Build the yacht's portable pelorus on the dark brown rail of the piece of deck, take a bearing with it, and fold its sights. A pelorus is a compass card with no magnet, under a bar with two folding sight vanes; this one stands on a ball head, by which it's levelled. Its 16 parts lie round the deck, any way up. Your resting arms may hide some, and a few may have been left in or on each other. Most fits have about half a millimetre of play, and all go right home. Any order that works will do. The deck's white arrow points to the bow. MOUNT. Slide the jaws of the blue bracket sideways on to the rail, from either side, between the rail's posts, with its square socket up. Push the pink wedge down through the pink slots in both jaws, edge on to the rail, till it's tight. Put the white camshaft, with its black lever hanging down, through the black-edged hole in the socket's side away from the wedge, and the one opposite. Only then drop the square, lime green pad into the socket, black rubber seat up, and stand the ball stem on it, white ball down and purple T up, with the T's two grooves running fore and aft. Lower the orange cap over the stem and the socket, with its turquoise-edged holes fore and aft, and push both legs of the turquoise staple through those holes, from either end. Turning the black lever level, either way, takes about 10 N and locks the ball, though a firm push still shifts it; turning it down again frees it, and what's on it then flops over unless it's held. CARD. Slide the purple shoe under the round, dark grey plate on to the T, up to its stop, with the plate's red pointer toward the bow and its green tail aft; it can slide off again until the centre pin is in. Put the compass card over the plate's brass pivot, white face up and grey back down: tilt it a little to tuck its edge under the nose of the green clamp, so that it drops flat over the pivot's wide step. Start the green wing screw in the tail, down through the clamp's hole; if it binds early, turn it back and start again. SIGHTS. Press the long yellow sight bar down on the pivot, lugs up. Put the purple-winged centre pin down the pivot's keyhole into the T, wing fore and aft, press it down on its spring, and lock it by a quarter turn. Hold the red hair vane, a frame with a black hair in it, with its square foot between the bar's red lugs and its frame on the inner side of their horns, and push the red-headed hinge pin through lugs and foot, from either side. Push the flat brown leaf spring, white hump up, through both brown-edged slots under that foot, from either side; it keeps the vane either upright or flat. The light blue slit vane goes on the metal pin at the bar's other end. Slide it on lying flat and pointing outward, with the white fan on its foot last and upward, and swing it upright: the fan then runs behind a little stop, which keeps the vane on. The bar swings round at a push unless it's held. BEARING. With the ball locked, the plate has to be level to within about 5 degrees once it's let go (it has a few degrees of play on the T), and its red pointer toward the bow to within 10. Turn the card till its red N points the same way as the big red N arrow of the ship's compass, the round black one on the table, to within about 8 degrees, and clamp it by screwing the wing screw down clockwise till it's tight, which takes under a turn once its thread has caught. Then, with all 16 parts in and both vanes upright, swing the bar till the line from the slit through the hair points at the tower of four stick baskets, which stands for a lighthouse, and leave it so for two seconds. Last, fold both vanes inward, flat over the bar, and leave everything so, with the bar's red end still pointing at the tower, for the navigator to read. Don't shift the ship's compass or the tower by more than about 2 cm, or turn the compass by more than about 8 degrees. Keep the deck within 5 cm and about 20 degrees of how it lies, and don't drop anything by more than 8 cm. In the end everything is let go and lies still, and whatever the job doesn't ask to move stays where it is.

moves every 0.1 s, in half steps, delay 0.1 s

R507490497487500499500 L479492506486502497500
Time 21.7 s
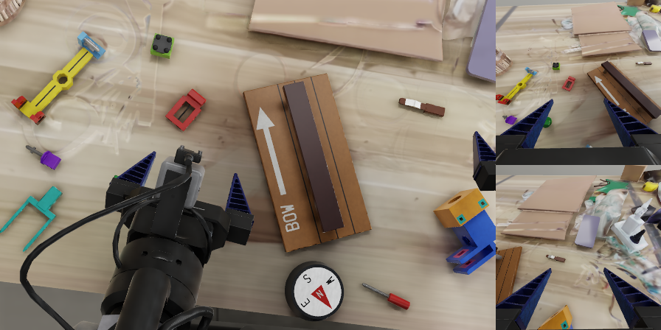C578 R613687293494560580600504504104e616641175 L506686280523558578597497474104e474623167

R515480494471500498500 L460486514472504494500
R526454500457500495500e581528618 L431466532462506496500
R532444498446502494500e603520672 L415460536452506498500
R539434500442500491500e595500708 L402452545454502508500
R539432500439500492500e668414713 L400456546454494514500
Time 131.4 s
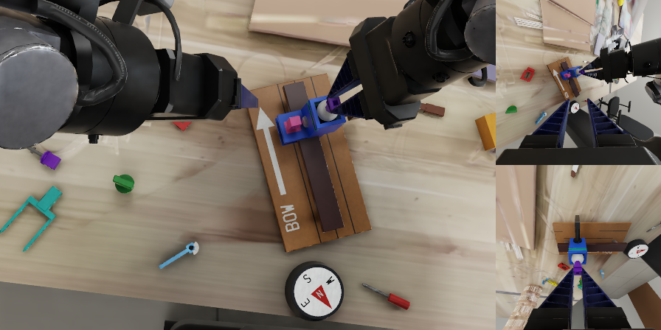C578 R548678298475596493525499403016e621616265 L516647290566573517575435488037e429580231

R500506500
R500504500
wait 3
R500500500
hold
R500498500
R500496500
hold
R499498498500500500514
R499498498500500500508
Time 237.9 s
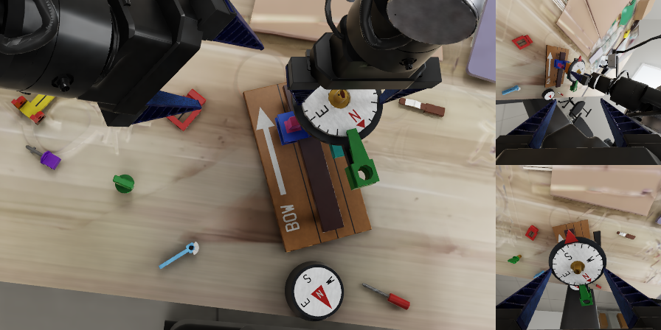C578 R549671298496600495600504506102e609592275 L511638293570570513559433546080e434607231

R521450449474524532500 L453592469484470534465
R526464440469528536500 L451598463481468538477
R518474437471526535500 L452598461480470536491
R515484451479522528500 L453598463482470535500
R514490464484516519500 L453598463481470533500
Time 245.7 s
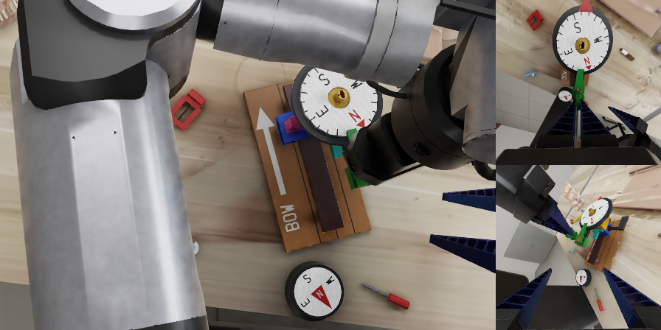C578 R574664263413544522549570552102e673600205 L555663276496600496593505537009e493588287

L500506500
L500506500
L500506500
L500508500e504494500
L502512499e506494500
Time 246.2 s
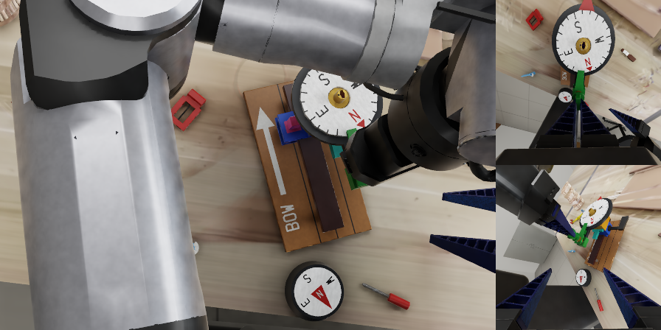C578 R574664263413544522549570552102e673600205 L555665276496600496593505537009e493589287

L498508501
L500506500
L500508500
L500508500
L499506498
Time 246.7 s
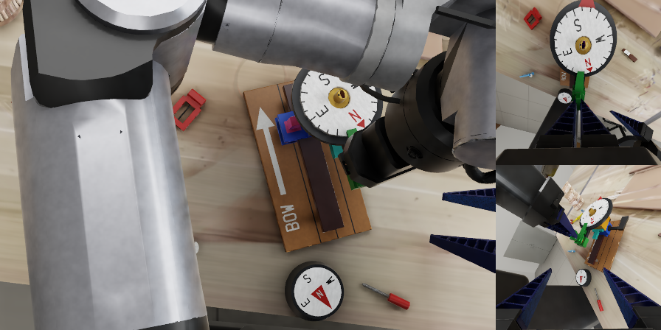C578 R574664263413544522549570552102e673600205 L555667276496600496593505537009e493588287

hold
hold
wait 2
L501502497497538499490
L501502497496576495492
L500502500496588495492
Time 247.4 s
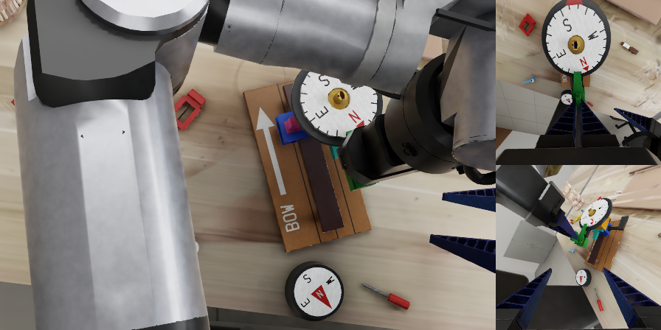C578 R574664263413544522549570552102e673600205 L555667275497600496598504517009e494588287

L500500500496588495492
L500500500497586497492
L500500500497586497492
L498500501499588496492
L498500501499588496492
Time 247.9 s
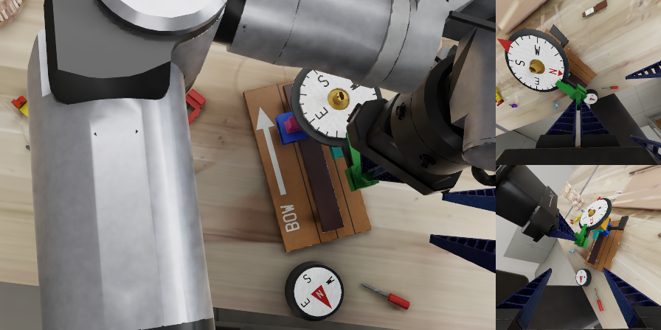C578 R574664263413544522549570552102e673600205 L555668275497600495579499439009e496588287

L499500498499588496492
L500500500497588497492
L500500500497550499492
L500500500500510500492
hold
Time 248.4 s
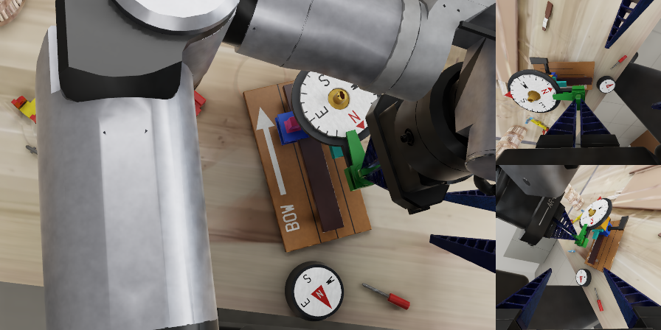C578 R574664263413544522549570552102e673600205 L555668275497600495528496404009e497587287

hold
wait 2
L500500500500500500526
L500500500500500500526
L500500500500500500520
hold
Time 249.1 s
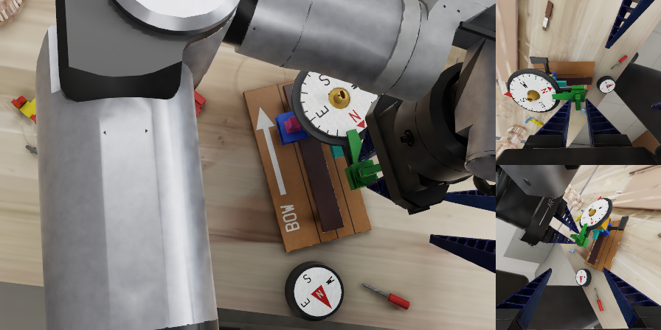C578 R574664263413544522549570552102e673600205 L555668275497600495528496404032e497587287

hold
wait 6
L500500500504460500500
L499500498506420500500
L499500498504410500500
L499500498503410501500
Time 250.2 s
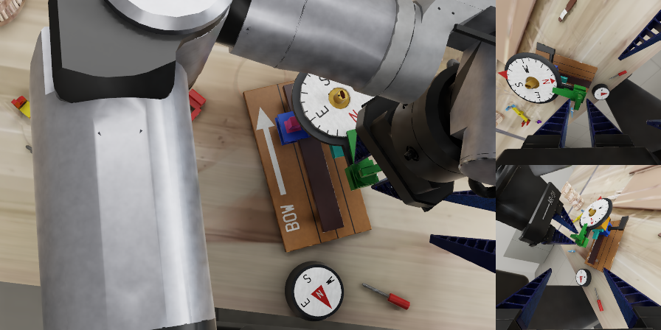C578 R574664263413544522549570552102e673600205 L555668275498600498562499422034e496588287

L500500500501408504500
L500500500501408502500
L498500501501408502500
L498500501501408502500
L500500500503410501500
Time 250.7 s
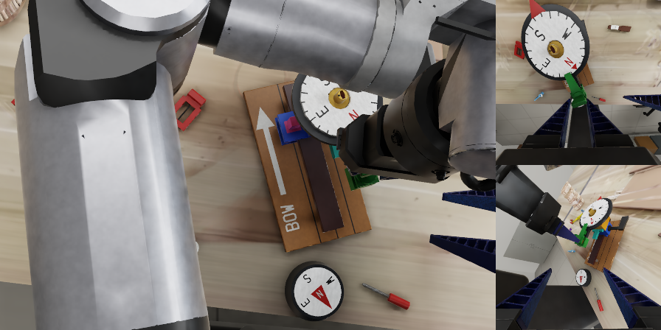C578 R574664263413544522549570552102e673600205 L555668275498600497600502497034e493589287

L502500499503410501500
L501500497501410502500
L499500498501408502500e490518497
L500500500501408502500e490520497
L499500498501410502500
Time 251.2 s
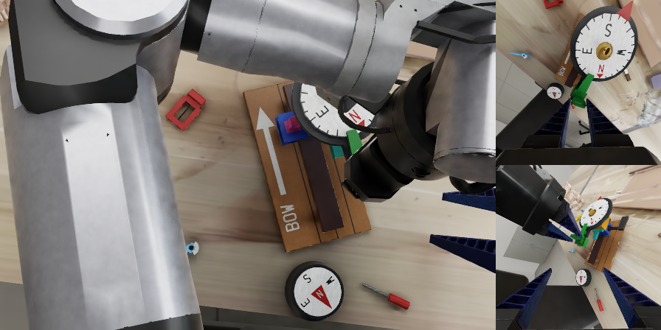C578 R574664263413544522549570552102e673600205 L555668275498600498567503575034e491591286

L498500501501408504500
L497500499501408504500
L499500498503410501500
L501500497503410501500
L499500498501450502500
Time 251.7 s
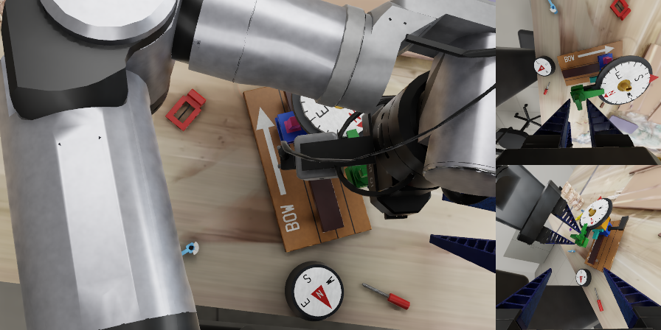C578 R574664263413544522549570552102e673600205 L555668275498600498485502599034e489593286

L499500498498490501500
hold
hold
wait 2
L499500503499498503500
L501498502496498506500
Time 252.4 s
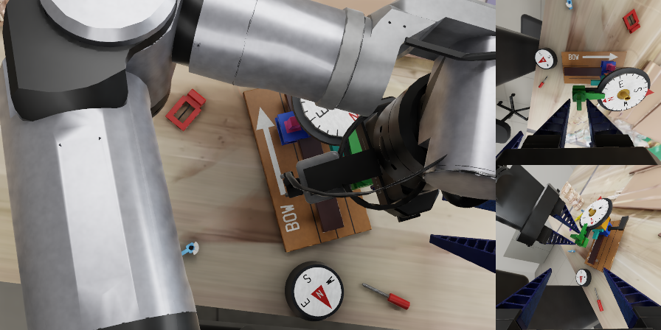C578 R574664263413544522549570552102e673600205 L555668275498600497472502596034e490594285

L503498501497498503492
L501498502500498500492
L500500500500500500484
L502500499500500500484
L502500499500500500486
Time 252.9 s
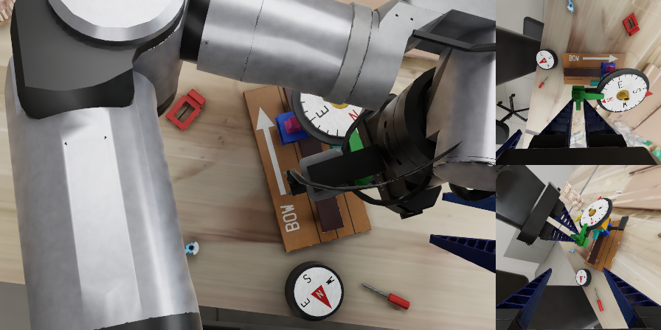C578 R574664263413544522549570552102e673600205 L555668275496600495471503596018e491594286

L500500500500500500490
L500500500500500500493
L500500500500500500495
L500500500500500500495
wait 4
L500500500499534498493
L500500500497568497493
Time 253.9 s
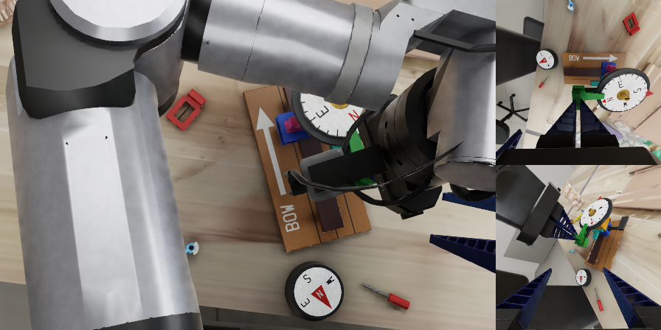C578 R574664263413544522549570552102e673600205 L556668275496600496477503597009e491594286

L500502500497578497493
L501502502497576497493
L501502502497576497493
L501502502497578497492
L500500500496578495492
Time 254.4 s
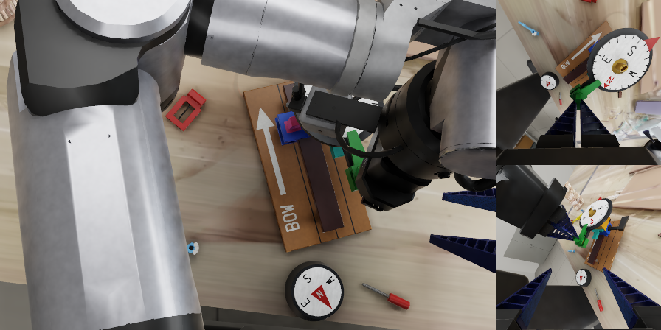C578 R574664263413544522549570552102e673600205 L555668275496600495546506588009e492593286

L500500500498578494492
L501500502499578496492
L501502502497578497492
L501500502497556497492
L501500502499534498492
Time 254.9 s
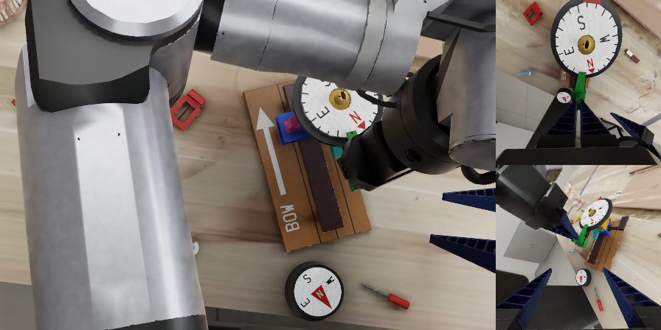C578 R574664263413544522549570552102e673600205 L555668275496600495593505536009e493592286

L500500500500530500492
L500500500499530498492
L500500500499530498492
L501500502499530498492
L501500502499532498492
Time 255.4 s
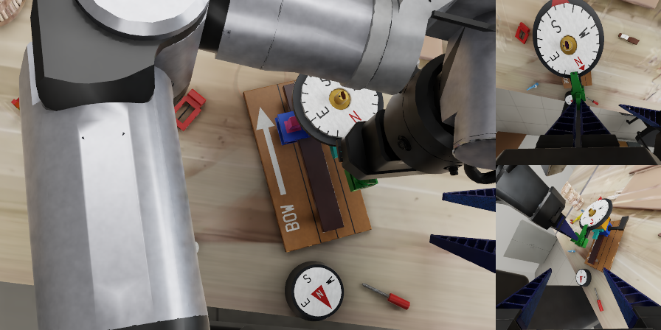C578 R574664263413544522549570552102e673600205 L555668275496600495600504508009e494591286

L501500502499530498492
L501500502499530498492e507488502
L500500500500500500492
L500500500500500500492
L497500499500508500492
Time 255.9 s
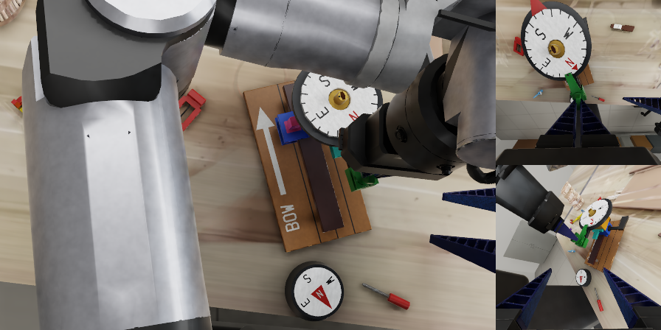C578 R574664263413544522549570552102e673600205 L555668275496600495600503491009e495590286

hold
hold
hold
L500500500500500500514
L500500500500500500508
L500500500500500500505
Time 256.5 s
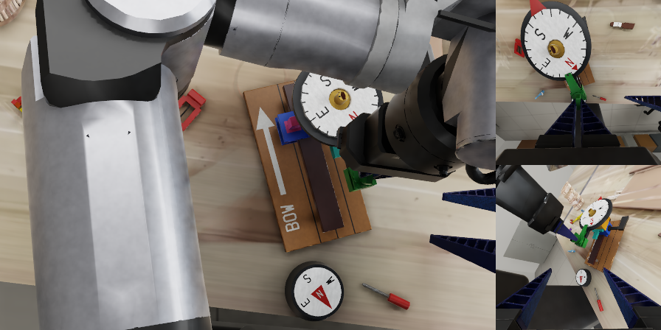C578 R574664263413544522549570552102e673600205 L555668275496600495599503489014e495590286

hold
hold
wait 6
L501478502
L501456504
L461450520502468499500
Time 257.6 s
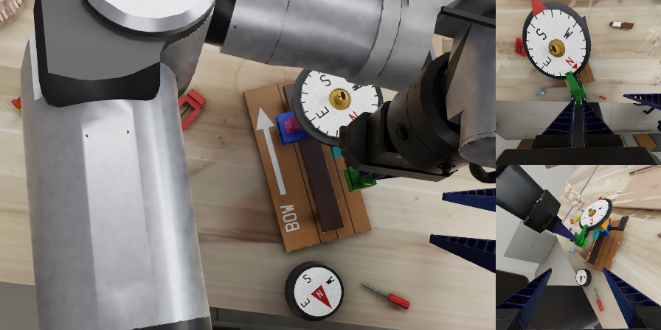C578 R574664263413544522549570552102e673600205 L555666275496600495599503489016e492588286

L419454534503438501500
L393468540501422502500
L391480539503418501500
L389498540503418501522
L388508538501418502522
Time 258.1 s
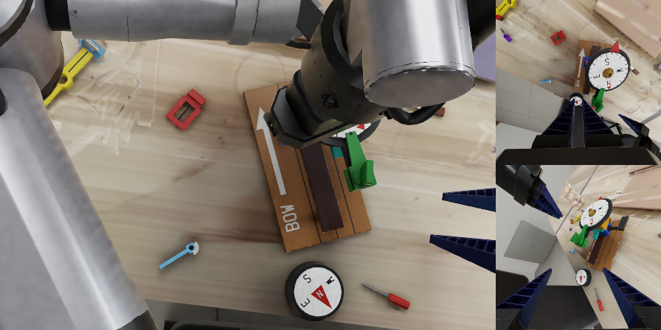C578 R574664263413544522549570552102e673600205 L533657284498600496588503548021e470581281

L386522539501416502513
L389532540503416501500
L387540540503418501500
L384546539501416502500
L384554539501416502500
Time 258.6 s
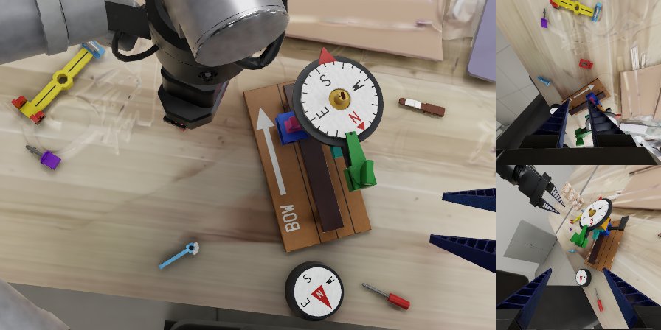C578 R574664263413544522549570552102e673600205 L505664295501600498531502595038e448579266

L388560538501418502500
L392568536501422502500
L394574538501424502500
L397582534501428502500
L401586533501432502500
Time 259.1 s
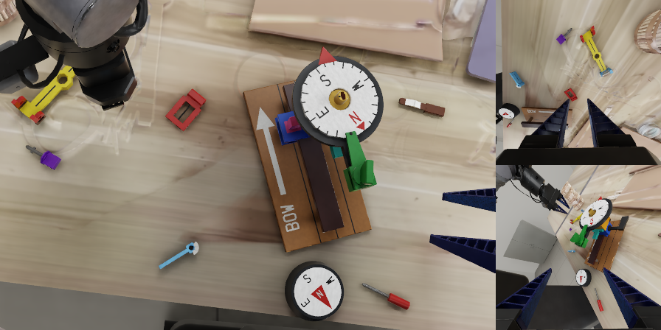C578 R574664263413544522549570552102e673600205 L478680306501600500461500592038e440581257

L415580525501442502500
L427568522501448502500
L446550517500462500500
L459538512500472500500
L478520504498486501500
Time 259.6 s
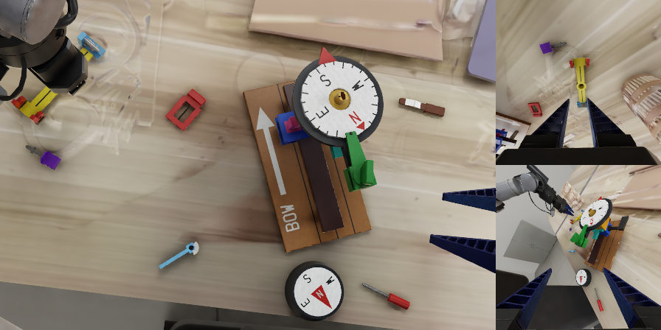C578 R574664263413544522549570552102e673600205 L461696313500600502425499566038e441589257

L493508498
hold
hold
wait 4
L500516500
L503532501
